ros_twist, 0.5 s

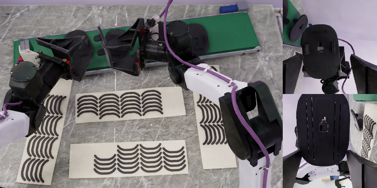R 410 69 185, 21 97 -13, -16 -10 -98, 81. L 417 152 193, 90 -41 -12, 14 3 99, 85. Camera 2 -5 863, 39 -1 -92, 3 -100 2

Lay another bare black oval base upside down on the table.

right_twist: {linear: {x: -0.024, y: -0.132, z: 0.001}, angular: {x: -0.44, y: -0.24, z: -0.12}}
right_gripper: {position: 0.065}
left_twist: {linear: {x: -0.026, y: -0.054, z: -0.030}, angular: {x: 0.43, y: -0.16, z: -0.26}}
left_gripper: {position: 0.046}
